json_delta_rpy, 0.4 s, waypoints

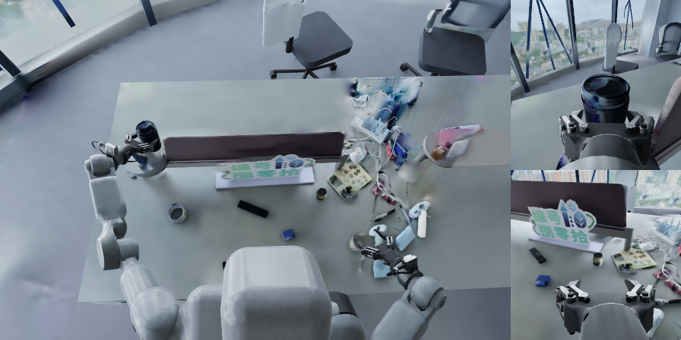R 290 -462 217, 75 29 -59, 36 -93 0, 89. L 767 429 233, 79 -43 -43, -48 -88 0, 88. Camera 17 -2 1394, 44 -3 -90, -4 -100 1

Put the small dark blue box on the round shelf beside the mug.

{"left": {"position": {"x": -43.7, "y": 23.6, "z": 20.6}, "rotation": {"roll": 0.3, "pitch": 0.5, "yaw": 0.1}, "grip": 1.00}}
